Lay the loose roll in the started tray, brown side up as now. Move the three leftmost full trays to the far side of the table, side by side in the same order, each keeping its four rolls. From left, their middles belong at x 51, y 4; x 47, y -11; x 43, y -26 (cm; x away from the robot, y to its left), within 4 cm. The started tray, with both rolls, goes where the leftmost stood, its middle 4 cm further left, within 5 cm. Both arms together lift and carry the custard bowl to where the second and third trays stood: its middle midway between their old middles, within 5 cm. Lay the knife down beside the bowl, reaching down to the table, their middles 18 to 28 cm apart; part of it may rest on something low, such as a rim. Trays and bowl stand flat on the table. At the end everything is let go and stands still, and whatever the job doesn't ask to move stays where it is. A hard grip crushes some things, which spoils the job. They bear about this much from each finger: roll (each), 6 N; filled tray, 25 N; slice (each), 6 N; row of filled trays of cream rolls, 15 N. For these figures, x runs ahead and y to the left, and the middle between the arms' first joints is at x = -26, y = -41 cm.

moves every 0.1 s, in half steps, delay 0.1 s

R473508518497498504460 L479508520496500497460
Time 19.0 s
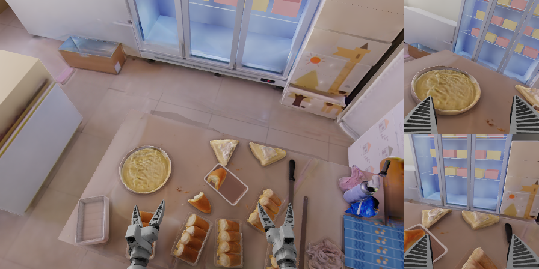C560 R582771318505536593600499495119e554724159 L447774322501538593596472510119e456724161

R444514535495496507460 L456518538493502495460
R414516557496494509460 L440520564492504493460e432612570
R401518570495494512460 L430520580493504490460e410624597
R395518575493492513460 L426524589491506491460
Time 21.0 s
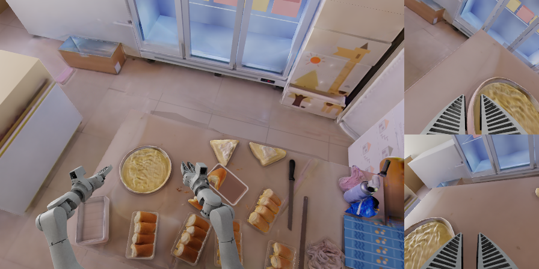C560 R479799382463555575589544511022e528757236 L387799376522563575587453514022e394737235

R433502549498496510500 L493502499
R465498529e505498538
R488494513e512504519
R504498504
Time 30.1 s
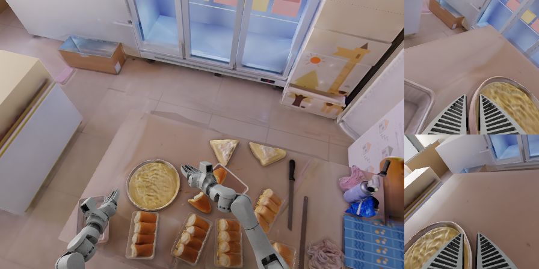C560 R486797373444553564582546533019e566768246 L399799341506563578584455530015e413743193

R623480465512490487500e593502467 L525500398497522508500e494414407
R630484459511490486500e604496461 L520510376496524511500
R627486459509488487500 L523510368496524511500
R627484459510488488500 L527510366496522509500
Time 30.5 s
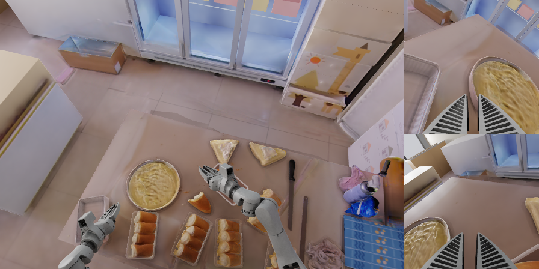C560 R511791367444552564583537542019e585766240 L405798320515564576591460515015e414727177

R629486458512488487500 L527510366496522509500
R626486457512488487500 L524508369496524511500
R627488459511488486500 L520506371496524511500
R627488459511488486500 L516504398497518508500
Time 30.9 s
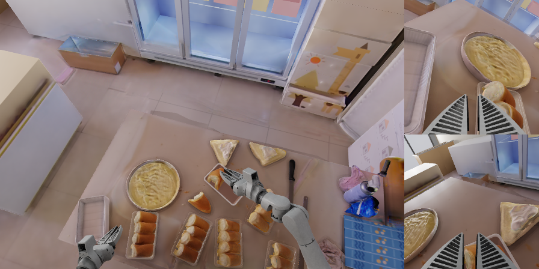C560 R537786361442550564581527552019e607758230 L411799295524566571594467500015e420709164

R624488458509488487500 L512504422496512506500
R623492456509490487500 L509502460499506503500
R626494457509490487500 L504500485
R622496454507488487500
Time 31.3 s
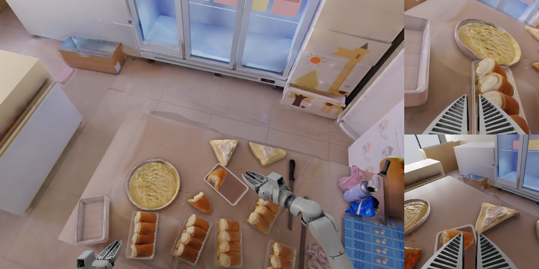C560 R562780354442550564579515559019e620746218 L412800286526567569595469495015e424700160

R623494456507488487500
R622490459508490489500
R619488460508490489500
R597492469507492492500
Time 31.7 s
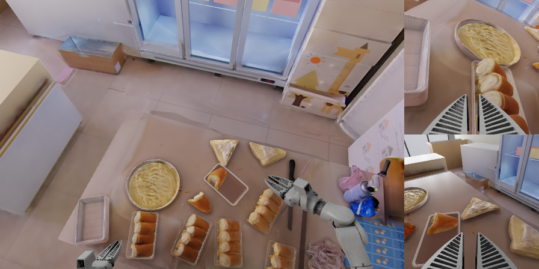C560 R586776346441550563575505566019e624739210 L412800286526567569595469495015e424700160

R574494478505494493500
R539496489504498496500
R514500497
hold
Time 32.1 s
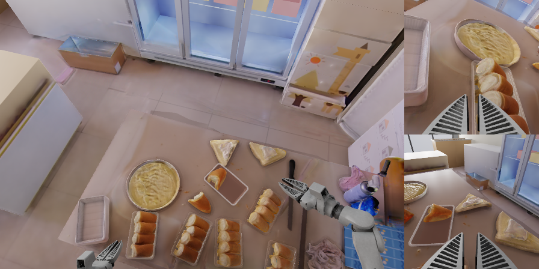C560 R595776344440550563573502568019e625737208 L412800286526567569595469495015e424700160

hold
hold
L511522499
L521542496
L511528499
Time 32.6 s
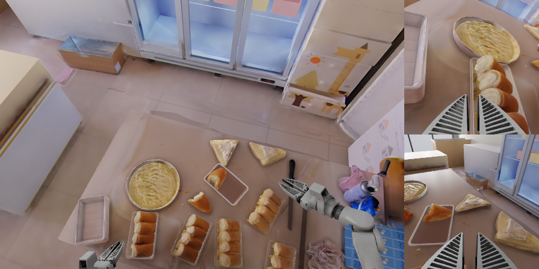C560 R596776344441550563573501568019e625737207 L415804285527567569595468494015e425701160

L504524503
L506530504
L506530504
L504524503
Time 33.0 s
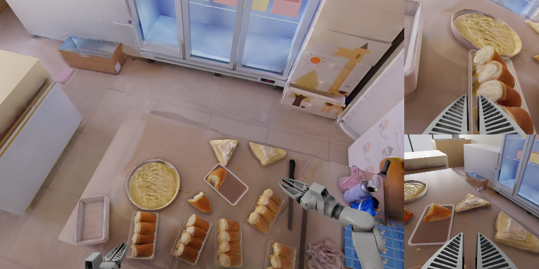C560 R596776344441550563573501568019e625737207 L417810285526567569595468495015e425705160

L501516502
L499512503
L500512504
L500512504
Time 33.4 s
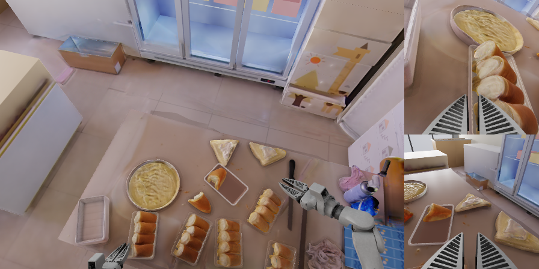C560 R596776344441550563573501568019e625737207 L418813284526567569595468495015e425707161

L499510503
L499510503
L501510502
L499508503
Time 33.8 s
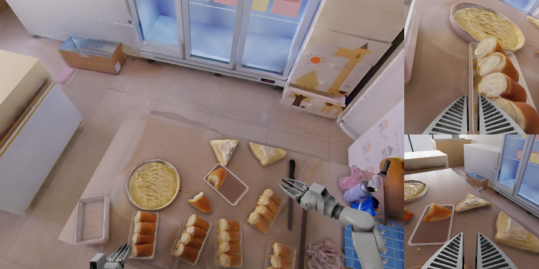C560 R596776344441550563573501568019e625737207 L419815284526567569595469495015e425708161

L497504504501498502495
L497502504501498502495
L497500504500500500495
L497498504500500500495
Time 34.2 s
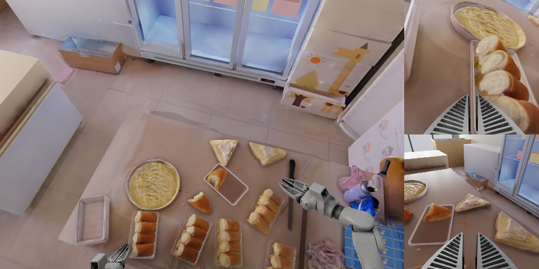C560 R596776344441550563573501568019e625737207 L419816285526567569595469495009e426708161

hold
hold
hold
hold
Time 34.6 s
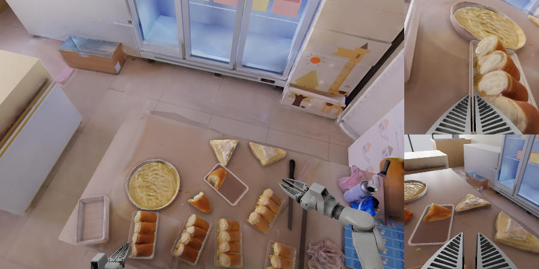C560 R596776344441550563573501568019e625737207 L418816285526567569595469495003e426708161

L501500502500500500496
hold
hold
L500500500500500500507
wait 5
L500474500
L500450500
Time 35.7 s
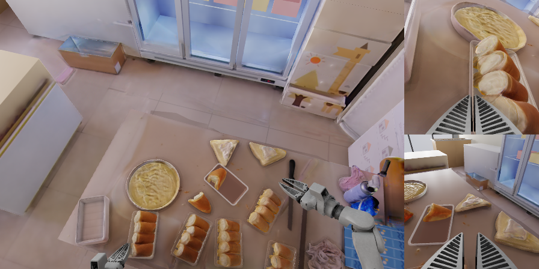C560 R596776344441550563573501568019e625737207 L418814285525567570595469495003e426707160

L503444496
L504452494
L502472495
L501492497
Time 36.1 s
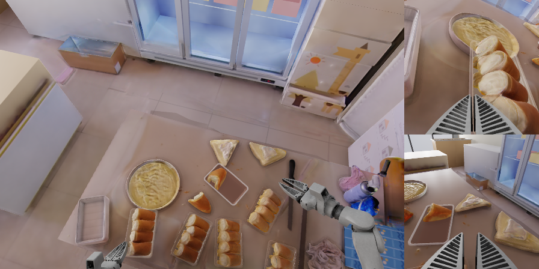C560 R596776344441550563573501568019e625737207 L418804285525567570595469495003e427702159

hold
hold
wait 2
L493492530
L486486561
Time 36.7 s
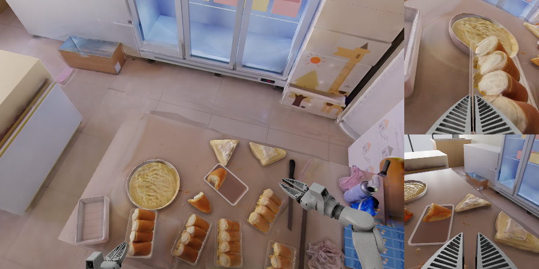C560 R596776344441550563573501568019e625737207 L417804286525568569595469496003e424704161

L485478595
L482474612
L480472620501500502500
L476470622
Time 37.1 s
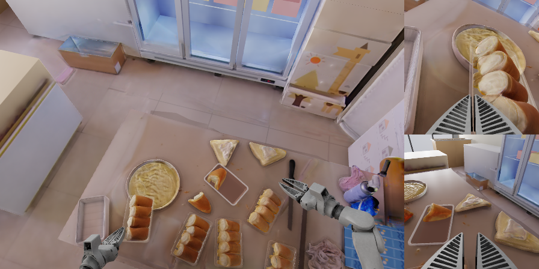C560 R596776344441550563573501568019e625737207 L413800306524568569595469497003e413713170

L477470623
L475470624503500501500
L474474627
L476478626
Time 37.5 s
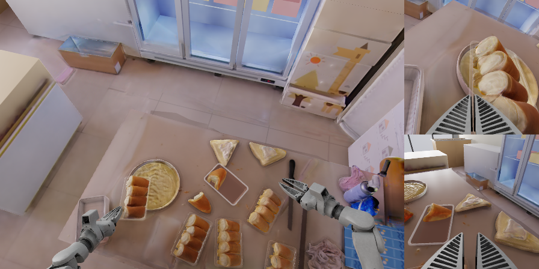C560 R596776344441550563573501568019e625737207 L408796329524568569595469498003e401724189

L473480628
L473482628503498501500
L470486627
L470488627e460474616
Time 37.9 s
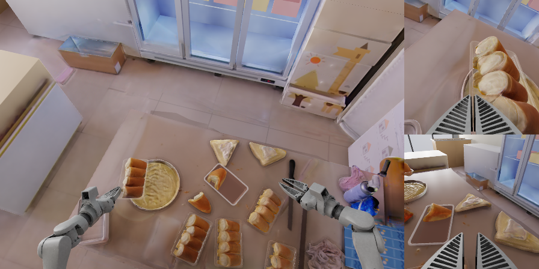C560 R596776344441550563573501568019e625737207 L404795352524568569595469498003e392727212

L466492629e464464616
L460494630
L461494632505496502500
L458490635505496502500
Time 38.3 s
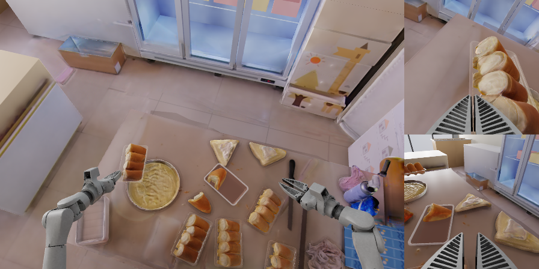C560 R596776344441550563573501568019e625737207 L400800374524569568595468499003e388723235

L459488637505496502500
L456482639508496503500
L460482639510496502500
L464486637509496500500
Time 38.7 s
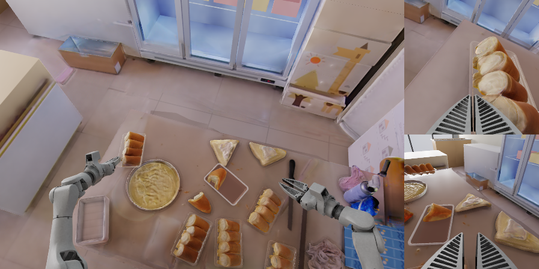C560 R596776344441550563573501568019e625737207 L394805396522570568595469500003e391720259

L474494614509496500500
L483498591508498498500
L495524552
L498534528
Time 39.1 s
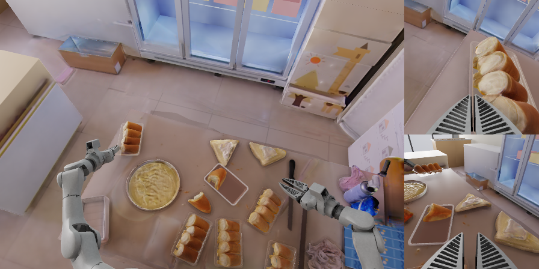C560 R596776344441550563573501568019e625737207 L390810411522569569595469501003e397719277

L502534513
L503530505
L501512506
L500502504
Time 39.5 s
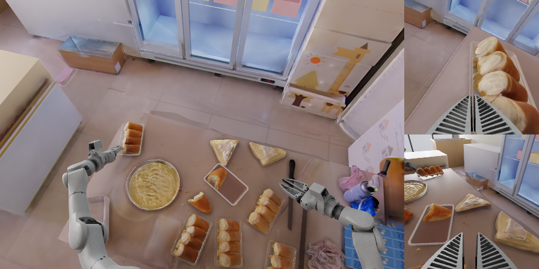C560 R596776344441550563573501568019e625737207 L390815413522568570595468501003e401719282

Le499506494
Le499506494
L507506496
L503504496
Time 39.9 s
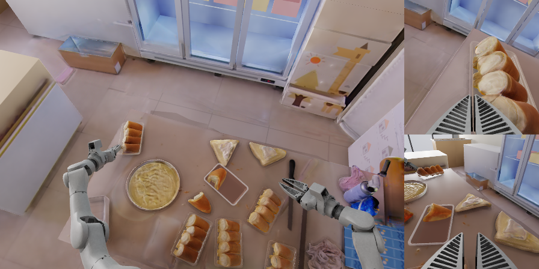C560 R596776344441550563573501568019e625737207 L390815413522568570595469500003e401720282

hold
hold
hold
hold
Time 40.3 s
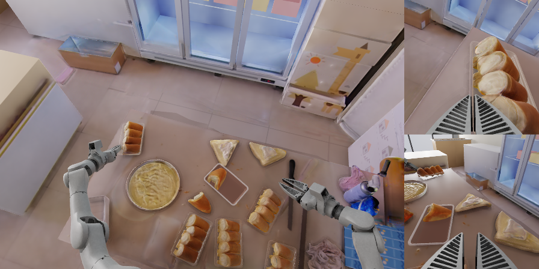C560 R596776344441550563573501568019e625737207 L390815413522568570595469500003e401720282

hold
hold
L500500500500500500514
L500500500500500500511
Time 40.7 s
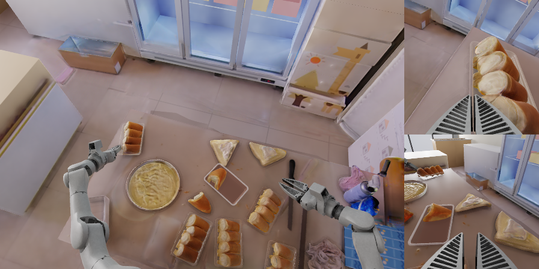C560 R596776344441550563573501568019e625737207 L390815413522568570595469500007e401720282

L500500500500500500507
hold
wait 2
L488472499
L479442499
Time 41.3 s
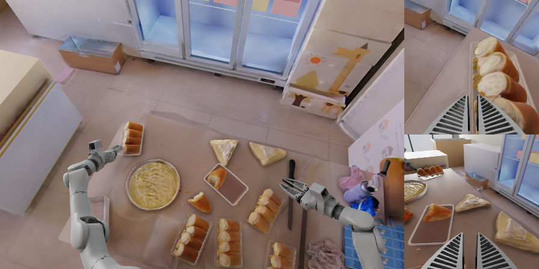C560 R596776344441550563573501568019e625737207 L390814413522568570595469500013e400719281

L476428496
L479432495
L495450476501502502500
L510464462
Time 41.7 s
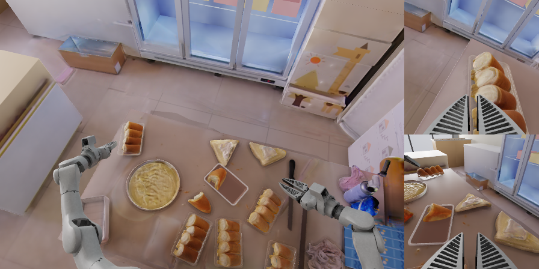C560 R596776344441550563573501568019e625737207 L387799412523566571595469499013e395717274

L535488427496506502500
L556498402496510500500
L567508384495512503500
L570514377493512504500
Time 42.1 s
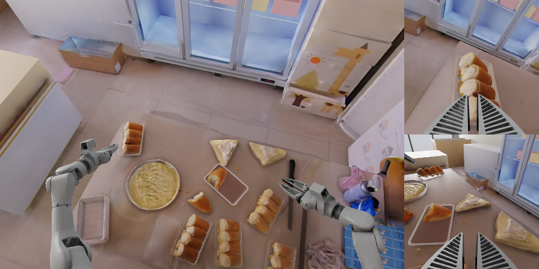C560 R596776344441550563573501568019e625737207 L396791398526565572595469494013e390720257

L576518375492512502500
L578516375494512501500e494524395
L581518376494512501500e501524399
L584518377493512499500
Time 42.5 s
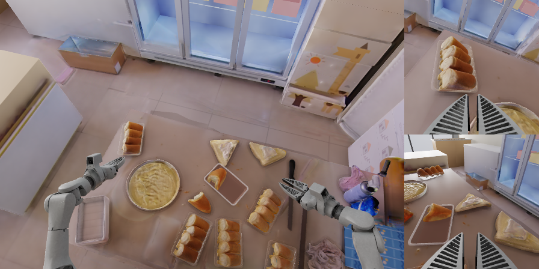C560 R596776344441550563573501568019e625737207 L410789377530566569595470487013e388723236

L580516379495512498500
L579516382497512499500
L579518382496512500500
L579516382495512498500e513484406
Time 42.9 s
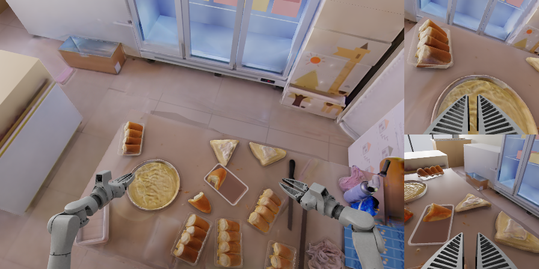C560 R596776344441550563573501568019e625737207 L424789355535567566593471480013e390726217

L578516384496510497500e515476405
L575518386497510499500
L575520386497510499500
L574518389499510498500
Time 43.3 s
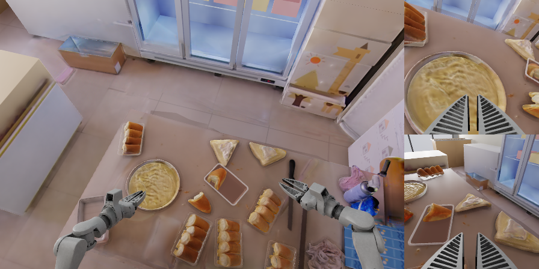C560 R596776344441550563573501568019e625737207 L439791333540568562592470473013e394722200

L575520391499510498500
L573520392499510498500
L573520392499510498500
L575522391499510498500
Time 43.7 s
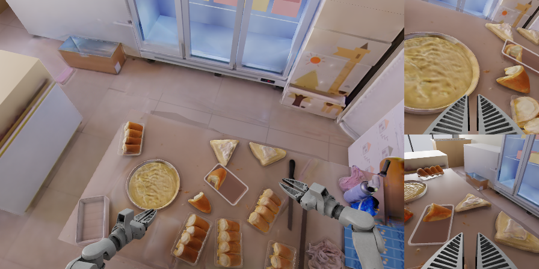C560 R596776344441550563573501568019e625737207 L453795313545568559589470466013e401715183

L571520393499508498500
L570518395499508498500
L556514416499506498500
L542510436499506498500
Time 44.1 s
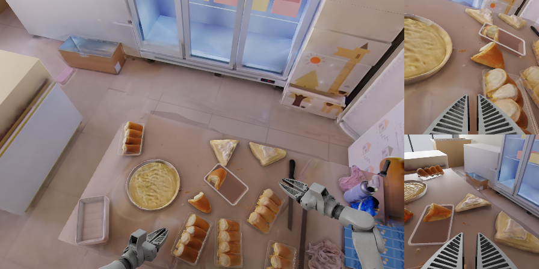C560 R596776344441550563573501568019e625737207 L467799293548568556587470461013e408705172

L521504467
L508500489
L504498500
L504496503
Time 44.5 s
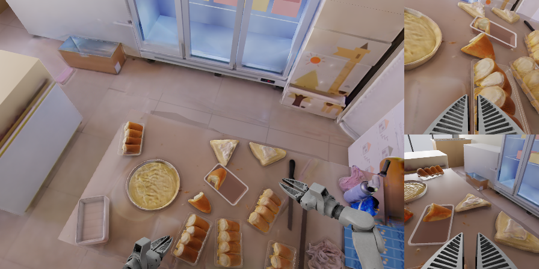C560 R596776344441550563573501568019e625737207 L469800289549568555586470459013e409700169

L504496503
L504498503
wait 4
L507522496
L513542494
L505534497
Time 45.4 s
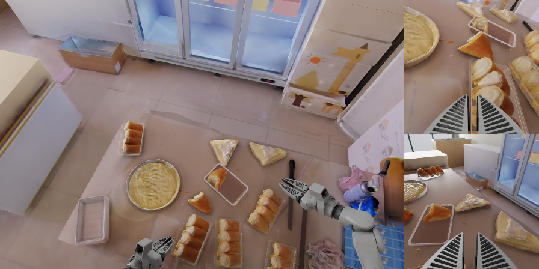C560 R596776344441550563573501568019e625737207 L471804288550567554586469459013e409702170

L504528500
L506532499
L504532498
L502526499
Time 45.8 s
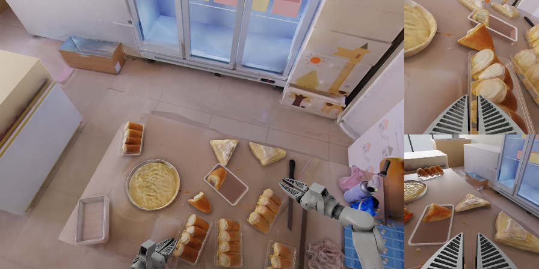C560 R596776344441550563573501568019e625737207 L473809288550567555586469459013e408705171

L500518500
L500514500
L500514500
L500514500
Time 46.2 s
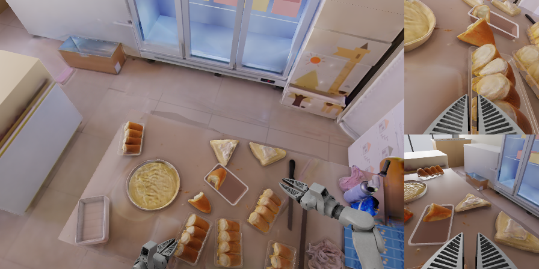C560 R596776344441550563573501568019e625737207 L474812287550567555586469459013e408707172

L500514500
L500512500
L500512500
L500510500
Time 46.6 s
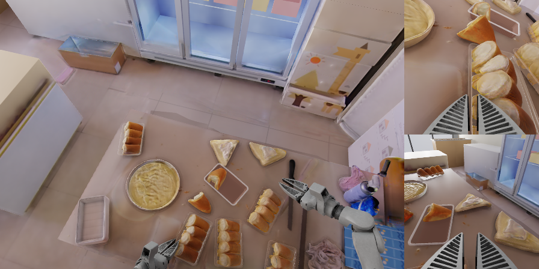C560 R596776344441550563573501568019e625737207 L475814287550567555586469459013e408709172

L497508499498500501495
L497504499498500501495
L497504499498500501495
L497502499
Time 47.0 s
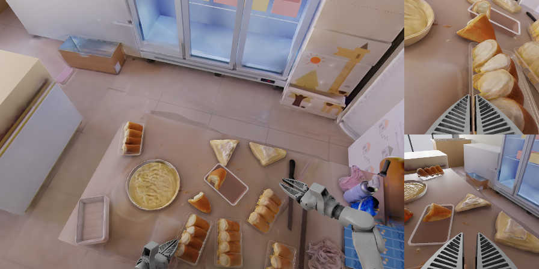C560 R596776344441550563573501568019e625737207 L475815287550567555586469459004e408709173

hold
hold
hold
hold
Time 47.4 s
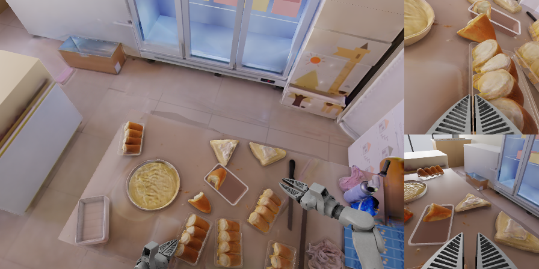C560 R596776344441550563573501568019e625737207 L475815287550567554586469459003e408709173

L499502498500500500496
hold
hold
L500500500500500500507
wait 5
L500468500
L500436500
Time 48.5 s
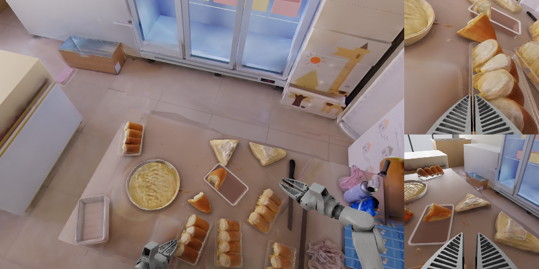C560 R596776344441550563573501568019e625737207 L474814287549568554586470459003e408707172

L506408499
L507398496
L508410494
L510428493
